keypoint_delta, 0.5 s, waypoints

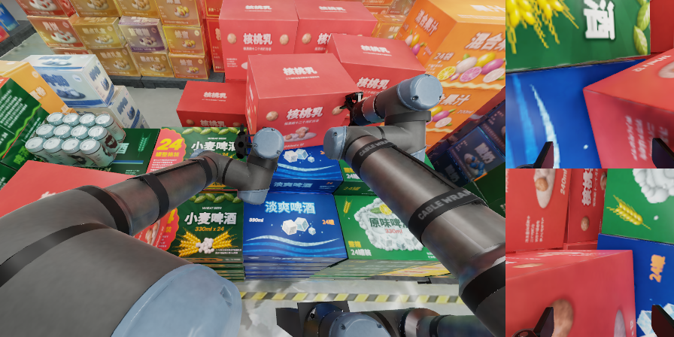R 339 493 546, -7 80 59, 8 60 -80, 87. L 59 600 497, 4 80 60, 6 -60 80, 87. Camera 1671, 2 83 56, 100 -2 0

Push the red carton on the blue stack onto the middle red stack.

R500500500499500500499500500 L500498499500501496501496504
